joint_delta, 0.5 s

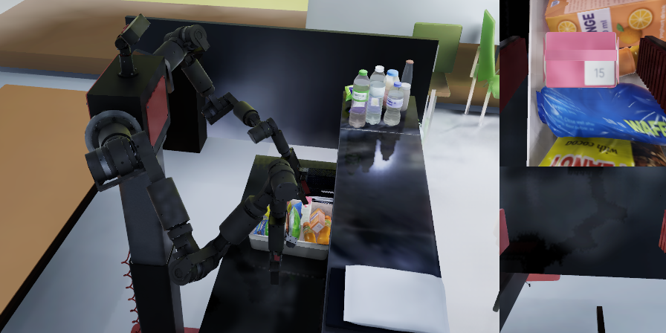R joints -70 61 126 -110 44 141 16, 449 -440 380, 1 1 -100, -4 -100 -1, 86. L joints 58 89 -58 -80 -7 78 -53, 539 228 147, 42 -5 -90, -11 -99 0, 66. Camera 488 -1562 1513, -8 82 -56, 99 10 0

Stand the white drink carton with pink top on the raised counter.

L508506507535509462495498
